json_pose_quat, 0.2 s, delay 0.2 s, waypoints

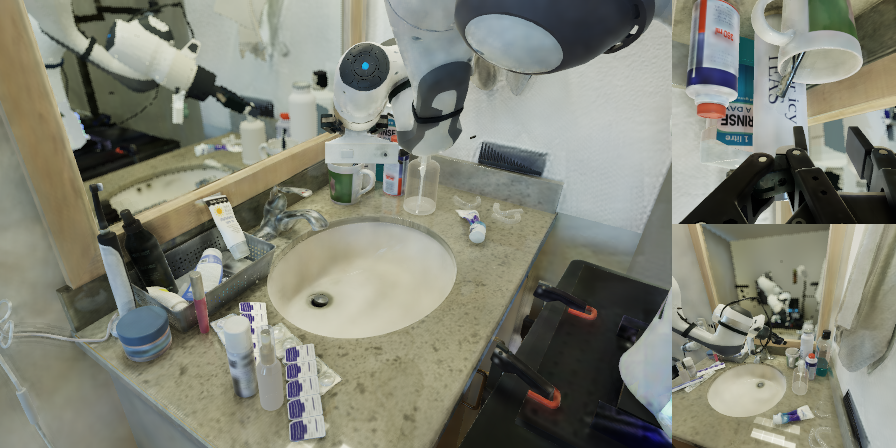R 661 -170 199, 53 -64 -55, 78 63 2, 36. Camera 112 575 504, 54 -68 -50, -78 -62 0
{"arm": {"position": [0.661, -0.170, 0.199], "rotation": [0.430, 0.383, 0.794, -0.195], "gripper": 0.036}}

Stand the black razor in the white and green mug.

{"arm": {"position": [0.664, -0.171, 0.198], "rotation": [0.433, 0.384, 0.793, -0.192]}}
